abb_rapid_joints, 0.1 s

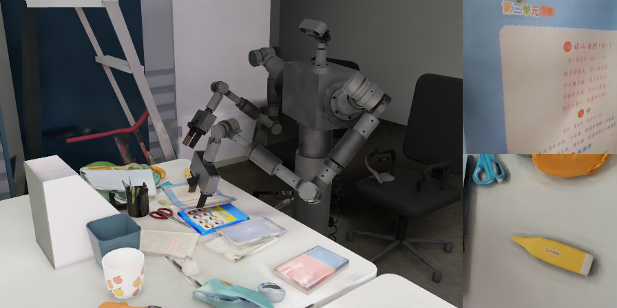R joints 91 -108 -70 -131 20 90 1, 406 -330 142, 61 16 -78, 6 -98 -16, 78. L joints 45 101 -65 -88 -33 92 -63, 497 98 80, 18 -32 -93, 7 -94 34, 78. Camera 934 1675 846, -32 -88 -34, -94 34 0
T_ROB_R: MoveAbsJ [91.0,-108.1,-69.7,-130.5,19.8,90.3,1.1], vmax, fine, tool0;
T_ROB_R: g_MoveTo 78.0;
T_ROB_L: MoveAbsJ [45.0,101.1,-65.2,-88.2,-32.6,91.7,-63.3], vmax, fine, tool0;
T_ROB_L: g_MoveTo 78.0;

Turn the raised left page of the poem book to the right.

T_ROB_R: MoveAbsJ [94.1,-108.6,-69.9,-129.4,19.1,92.6,2.1], vmax, fine, tool0;
T_ROB_L: MoveAbsJ [44.2,101.3,-65.3,-88.2,-32.7,92.3,-63.8], vmax, fine, tool0;
